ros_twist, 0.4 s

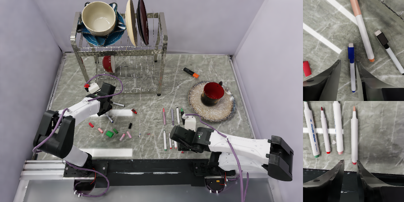R 106 -158 54, 46 6 -89, 4 -100 -5, 25. L 304 261 47, 47 36 -80, 61 -79 0, 29. Camera -172 20 956, 50 -3 -87, -1 -100 2

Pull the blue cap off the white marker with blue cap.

right_twist: {linear: {x: -0.002, y: 0.001, z: 0.000}, angular: {x: 0.01, y: 0.00, z: 0.00}}
right_gripper: {position: 0.025}
left_twist: {linear: {x: 0.012, y: -0.004, z: -0.034}, angular: {x: -0.01, y: -0.01, z: -0.01}}
left_gripper: {position: 0.029}
